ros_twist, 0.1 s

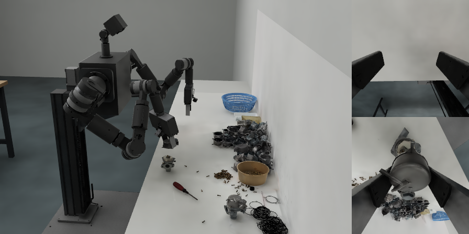R 330 -181 140, 22 21 -95, -67 75 1, 54. L 376 404 95, 0 -1 -100, -1 -100 1, 86. Camera 527 -1775 853, -10 93 -34, 99 10 0

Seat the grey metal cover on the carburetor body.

right_twist: {linear: {x: 0.000, y: -0.024, z: -0.042}, angular: {x: 0.00, y: 0.00, z: 0.00}}
right_gripper: {position: 0.013}
left_twist: {linear: {x: 0.000, y: 0.000, z: 0.000}, angular: {x: 0.00, y: 0.00, z: 0.00}}
left_gripper: {position: 0.086}
